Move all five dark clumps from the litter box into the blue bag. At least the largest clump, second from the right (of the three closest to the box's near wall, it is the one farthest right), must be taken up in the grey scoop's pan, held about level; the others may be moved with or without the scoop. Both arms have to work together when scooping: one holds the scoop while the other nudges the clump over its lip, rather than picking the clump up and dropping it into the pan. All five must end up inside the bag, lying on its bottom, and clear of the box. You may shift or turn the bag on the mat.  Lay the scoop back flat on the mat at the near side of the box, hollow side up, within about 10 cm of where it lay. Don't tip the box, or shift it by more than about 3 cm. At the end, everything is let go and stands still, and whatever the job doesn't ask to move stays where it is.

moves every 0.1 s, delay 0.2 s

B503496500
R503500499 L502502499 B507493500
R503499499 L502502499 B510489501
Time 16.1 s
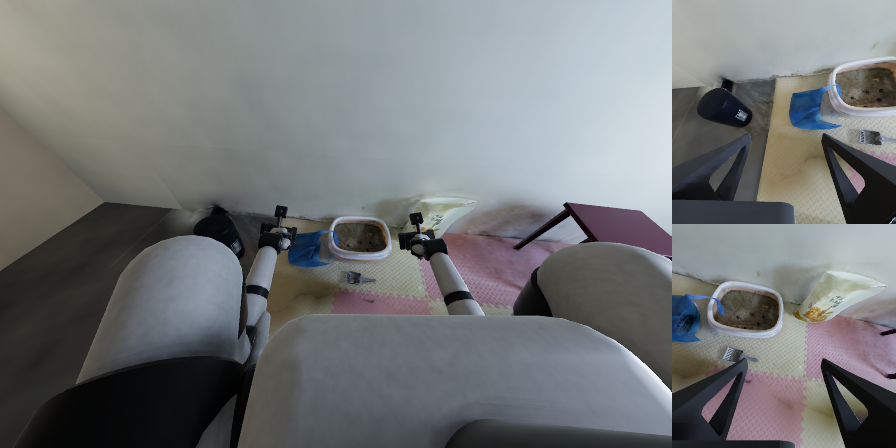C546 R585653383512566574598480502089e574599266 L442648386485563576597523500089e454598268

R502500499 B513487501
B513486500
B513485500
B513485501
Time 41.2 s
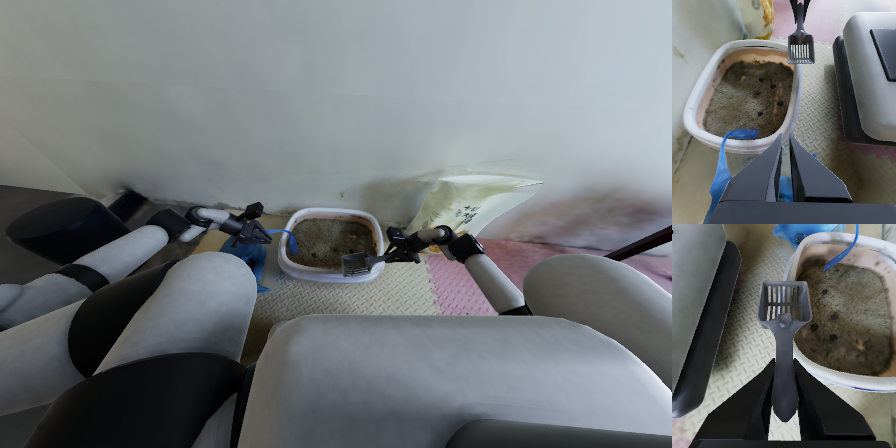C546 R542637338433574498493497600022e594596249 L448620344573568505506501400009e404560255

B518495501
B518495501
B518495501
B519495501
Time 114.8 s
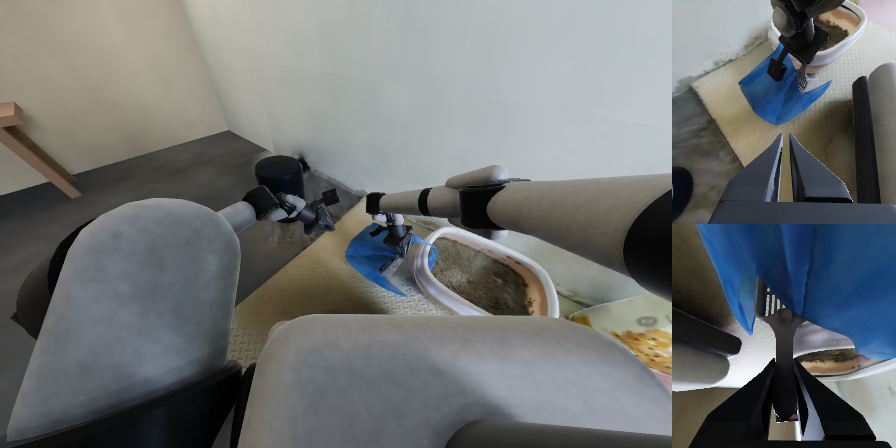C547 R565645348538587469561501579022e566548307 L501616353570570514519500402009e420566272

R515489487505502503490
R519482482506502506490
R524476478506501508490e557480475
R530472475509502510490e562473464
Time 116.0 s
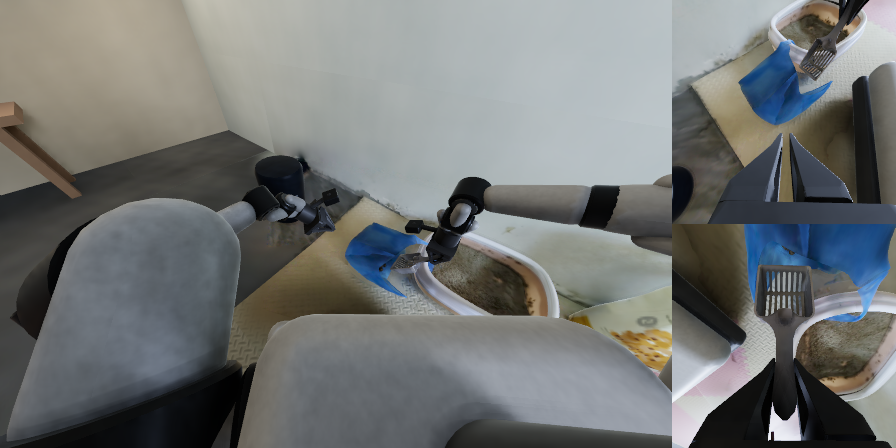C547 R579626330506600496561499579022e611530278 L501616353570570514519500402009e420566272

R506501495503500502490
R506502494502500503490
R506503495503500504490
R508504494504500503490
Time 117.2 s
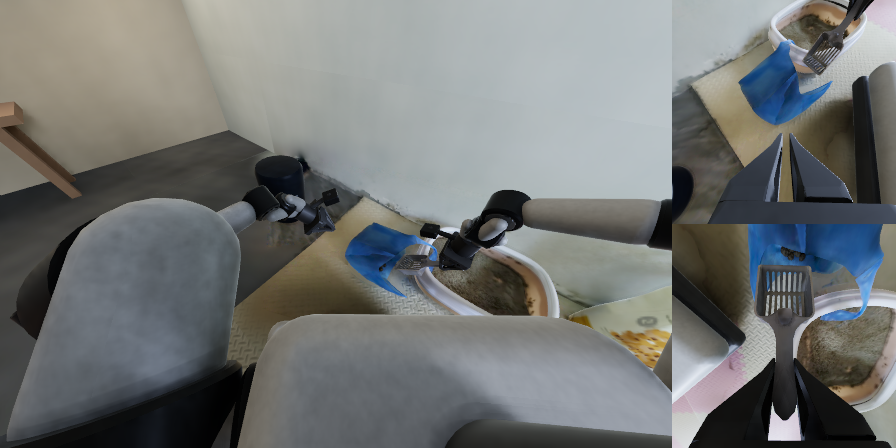C547 R584626326493600507562499579022e617524265 L501616353570570514519500402009e420566272

R523508471504505504490
R520507472506504505490
R522509467506505505490
R518507478503504502490
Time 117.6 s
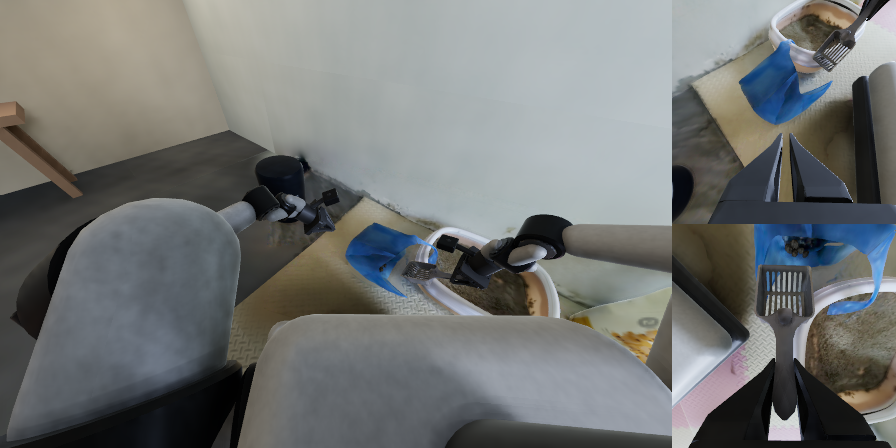C547 R590628315485598514565499576022e618519254 L501616353570570514519500402009e420566272

R516506480503504502490
R515508477506503505490
R523512466506505505490
R521510474503505502490
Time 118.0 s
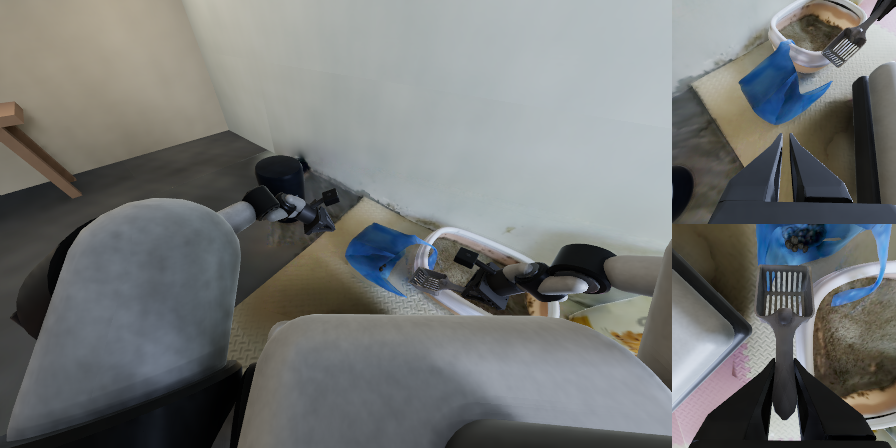C547 R595631306478595521568499573022e618515245 L501616353570570514519500402009e420566272

R520509478504505502490
R518510476507504504490
R524514465505505504490
R519510476502504502490
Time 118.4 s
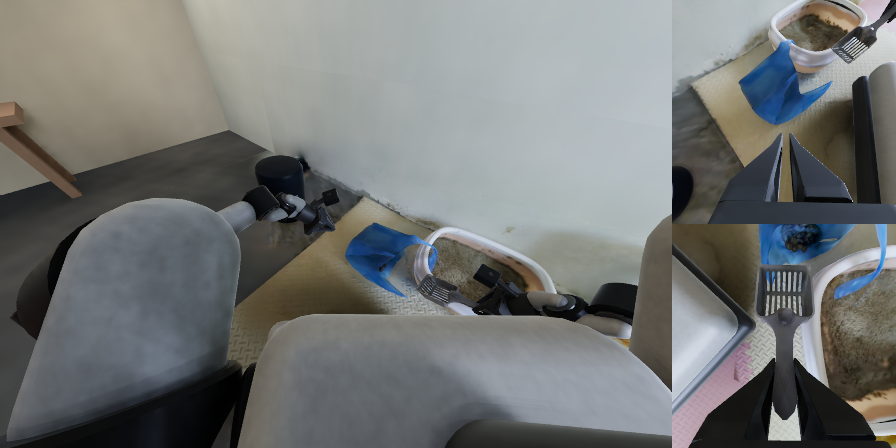C547 R599633298473592529572499570022e617513240 L501616353570570514519500402009e420566272

R516509481504503502490
R517511477508504504490
R519515470505504504490
R517517471504504504490
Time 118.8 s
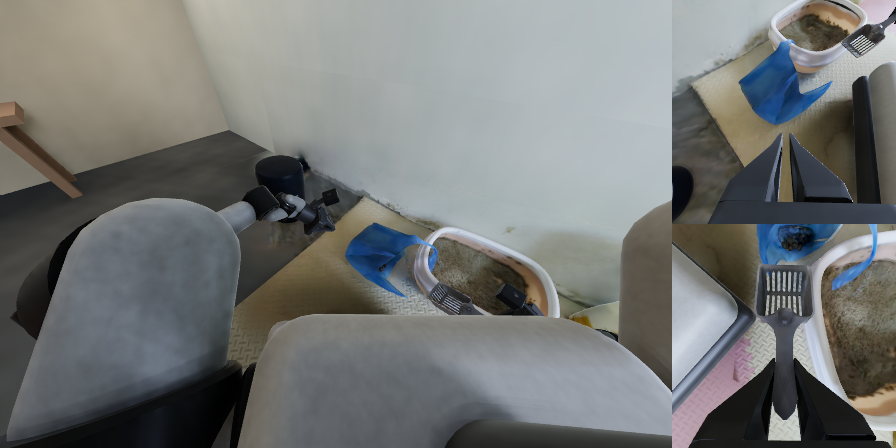C547 R606636287468586539576498565022e617514240 L501616353570570514519500402009e420566272

R514516477507504506490
R516524477507504506490
R514531475506504505490
R508536482505504505490
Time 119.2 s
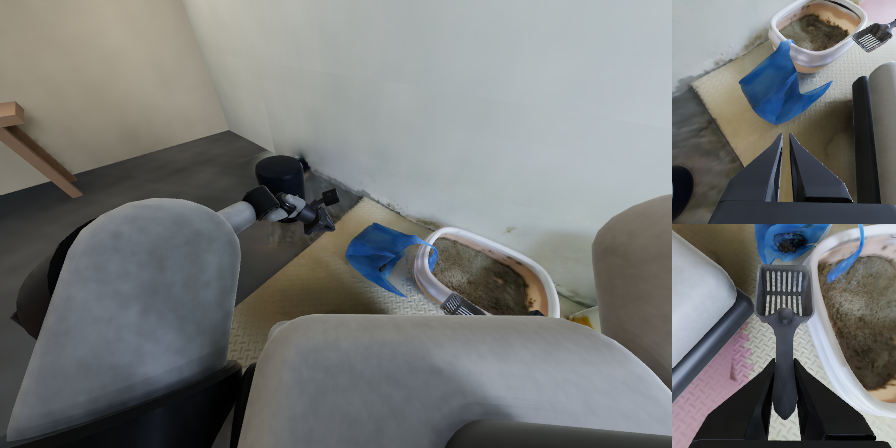C547 R613642277464579549579497562022e619522245 L501616353570570514519500402009e420566272

R505539485504503504490
R506537490505502503490
R505537490504502503490
R505539490503503503490
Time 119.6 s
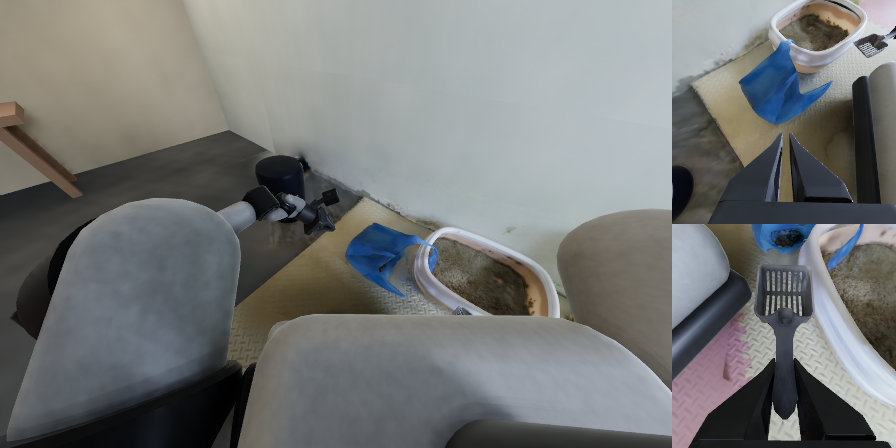C547 R617654270461573556581498559022e621542251 L501616353570570514519500402009e420566272

R504539491503502503490
R501539490503501503490
R500536491502501502490
R499529493e491532486
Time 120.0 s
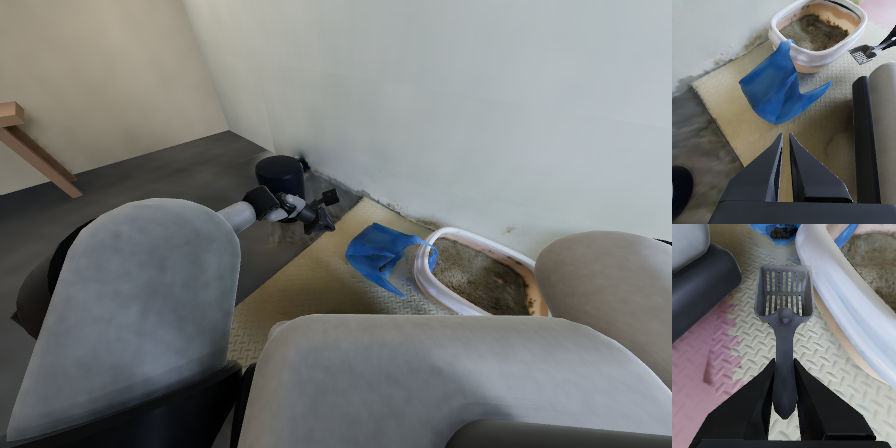C547 R620668268460567562582497557022e618562250 L501616353570570514519500402009e420566272

R500523497501501501490e493524487
R501519495
R501518494
R501515498
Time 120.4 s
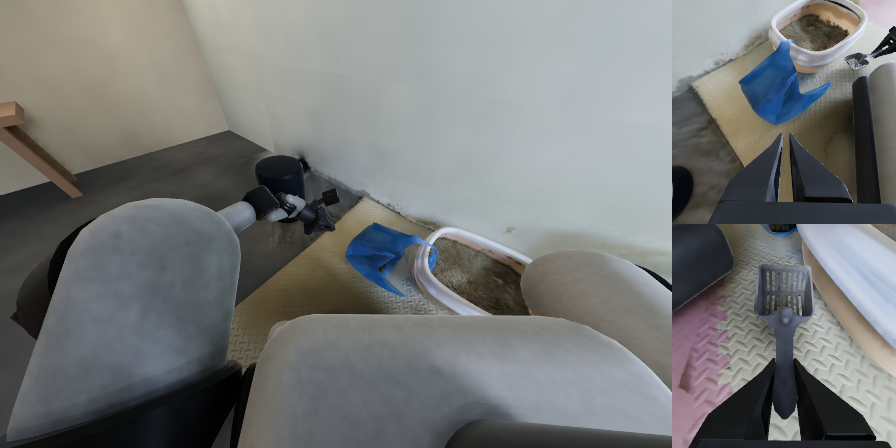C547 R620678268458564564583497556022e614575246 L501616353570570514519500402009e420566272

R503511502
R504510502500501500490
R505510500
R504510500
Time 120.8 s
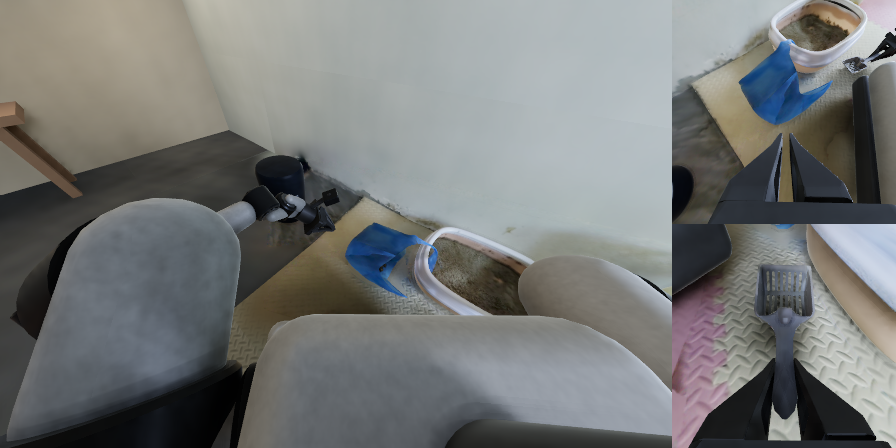C547 R619682268457564564582498557022e612580244 L501616353570570514519500402009e420566272

R503510499
R503507501
R504505499
R504503499
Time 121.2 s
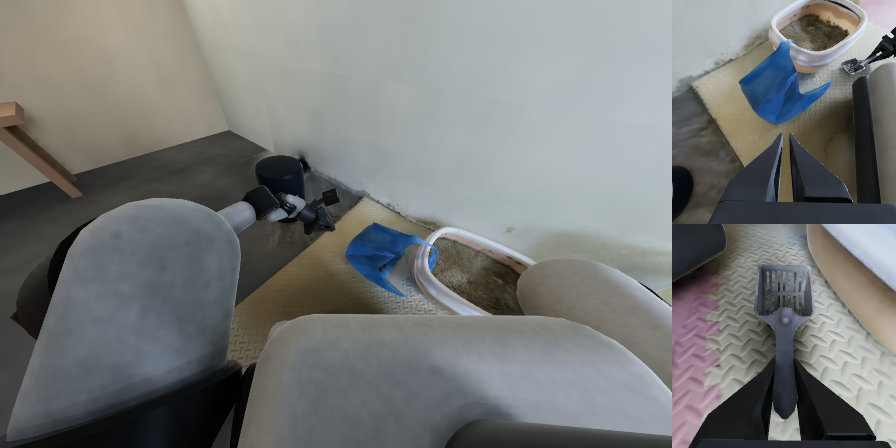C547 R620685269457564564582499557022e610584243 L501616353570570514519500402009e420566272

R504502499
R504502500
R504502500
R503502499
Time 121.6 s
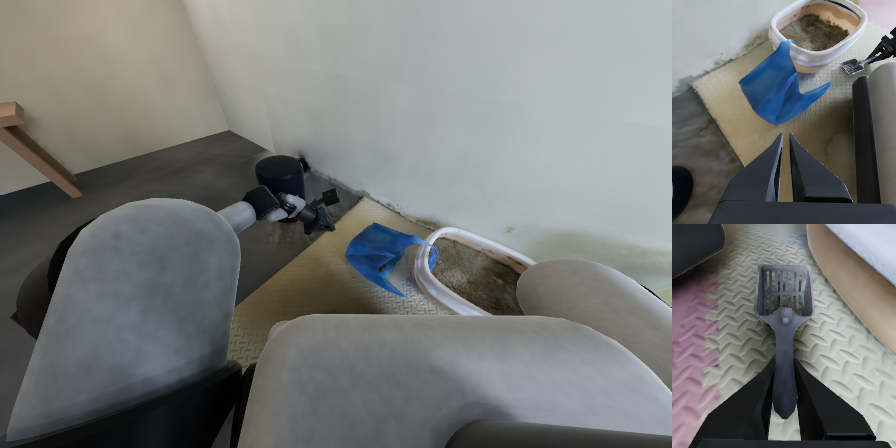C547 R620686269457564564582499557022e610584243 L501616353570570514519500402009e420566272

R502501500
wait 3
R500501500501500500524
R500501500501500500524
R500502499500500500521
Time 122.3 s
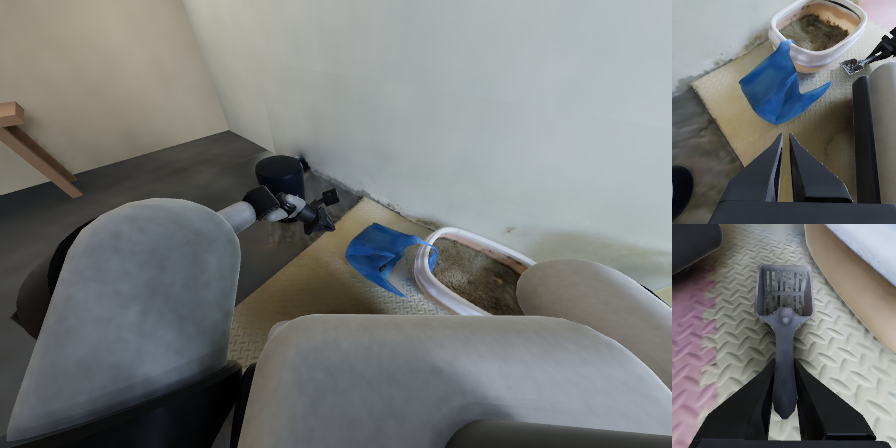C547 R621686269458564564583498556022e610584243 L501616353570570514519500402009e420566272

hold
hold
hold
hold
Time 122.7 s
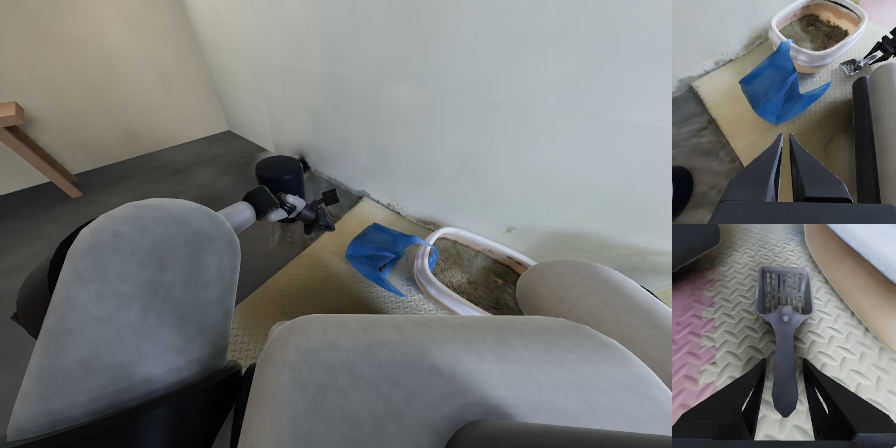C547 R621686268458564564583498556044e610584243 L501616353570570514519500402009e420566272

R502493498
R503484496
R506475495
R509470499
R508466499
R505464496
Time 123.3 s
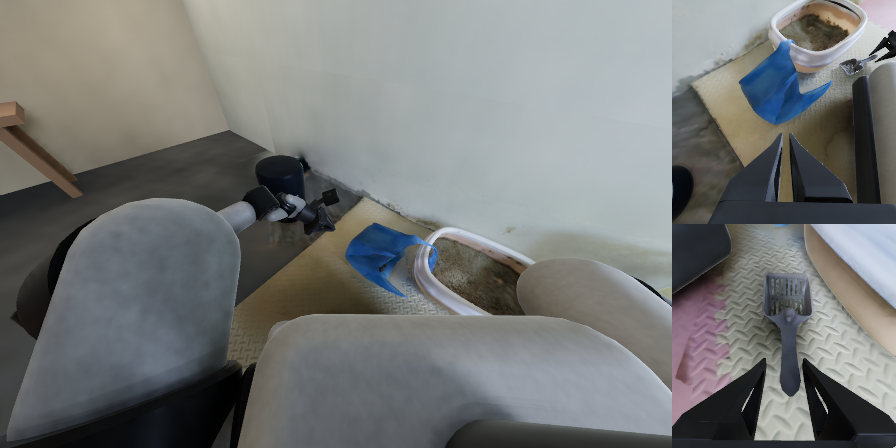C547 R622680265459565564583499555044e613578243 L501616353570570514519500402009e420566272

R504459496
R504456496
R505454496
R505454497
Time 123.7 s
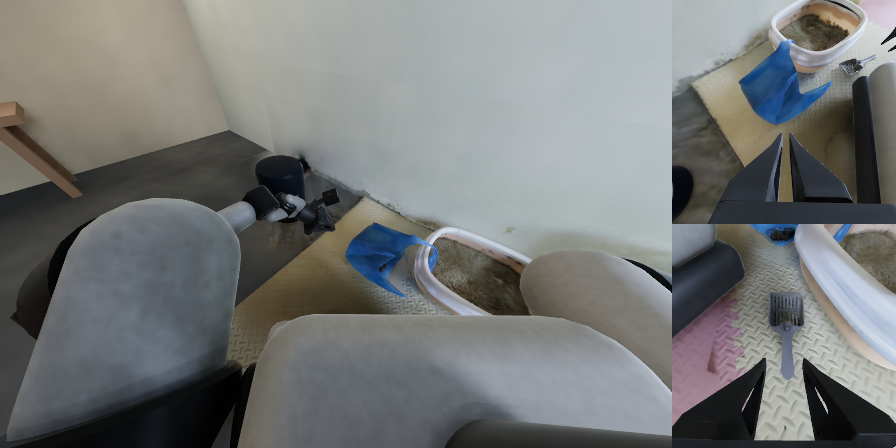C547 R623665262458565564583499556044e619564246 L501616353570570514519500402009e420566272

R503457497
R502460497
R501477499
R501492501
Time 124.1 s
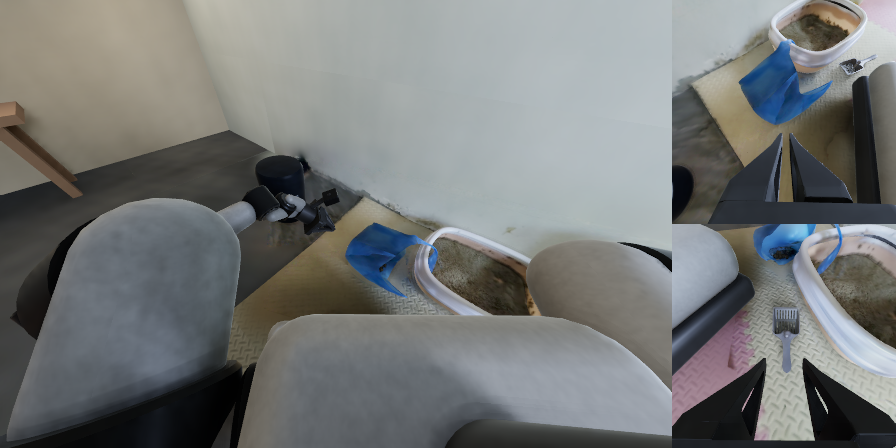C547 R624648260459565564583498556044e622549248 L501616353570570514519500402009e420566272

R498500501
R497500501
R497500501
R498500501
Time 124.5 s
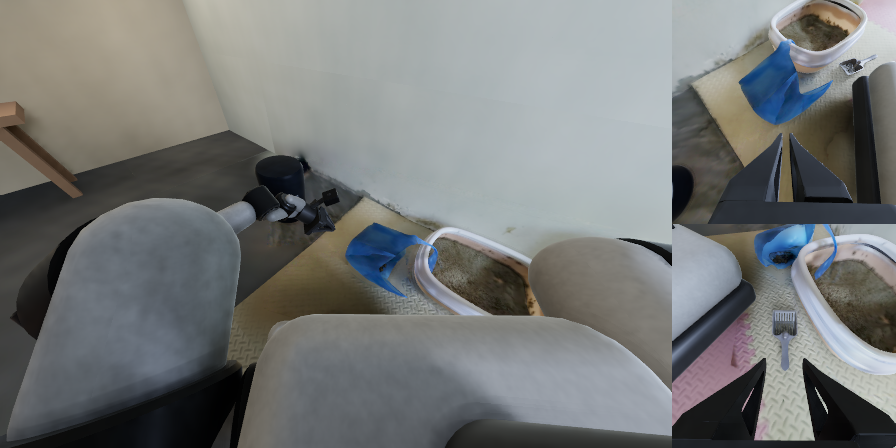C547 R625644259459565564583497556044e622544248 L501616353570570514519500402009e420566272

hold
hold
hold
hold
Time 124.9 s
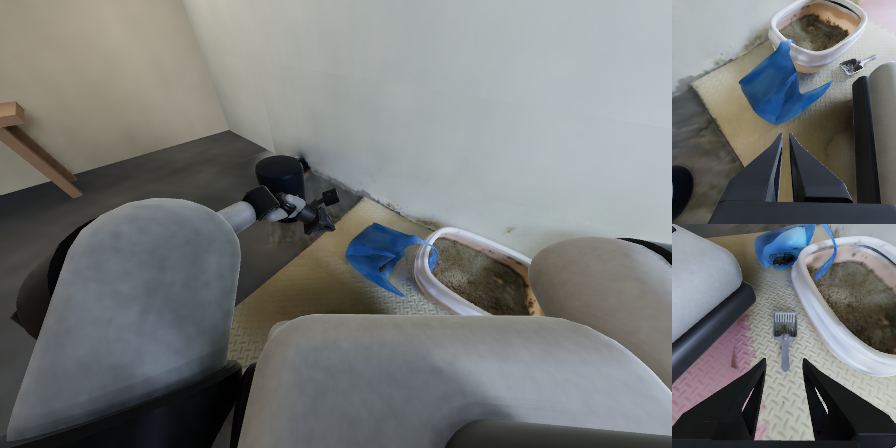C547 R624644260459565564583497556044e622544248 L501616353570570514519500402009e420566272

hold
hold
hold
hold
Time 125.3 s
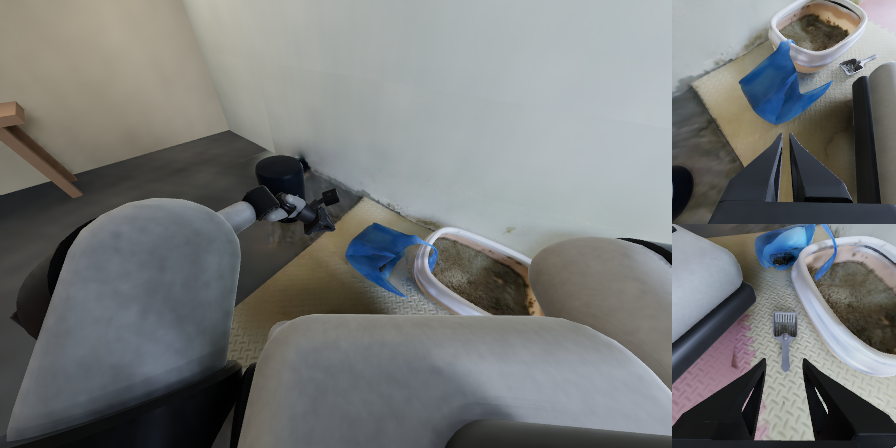C547 R624644260459565564583497556044e622544248 L501616353570570514519500402009e420566272

hold
hold
hold
hold
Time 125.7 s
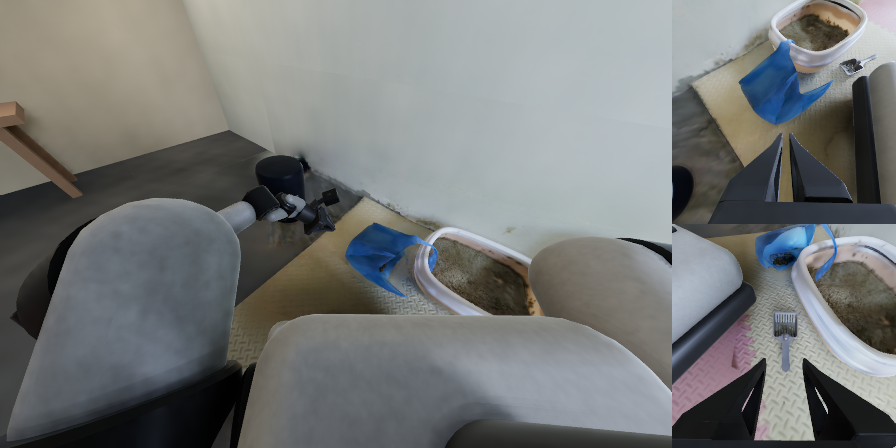C547 R624644260459565564583498556044e622544248 L501616353570570514519500402009e420566272

done
